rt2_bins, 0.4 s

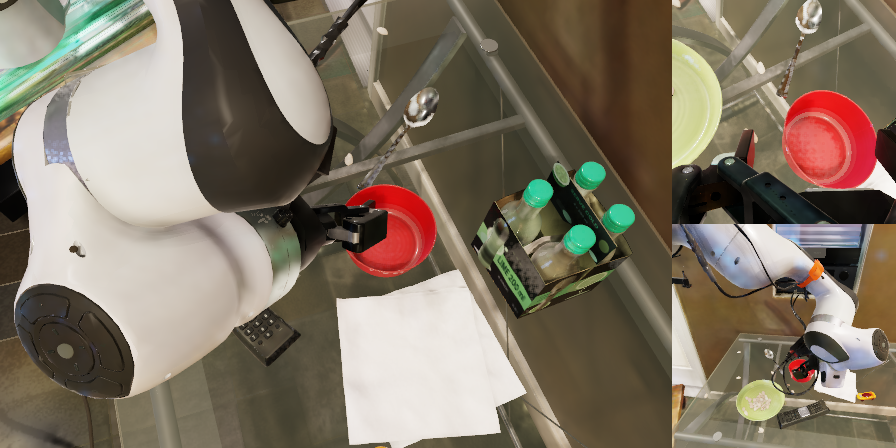R 591 59 132, -15 72 -68, 87 42 26, 88. Camera 778 -156 631, -30 36 -89, 74 67 2

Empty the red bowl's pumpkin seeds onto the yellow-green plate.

0 128 128 128 129 129 127 0
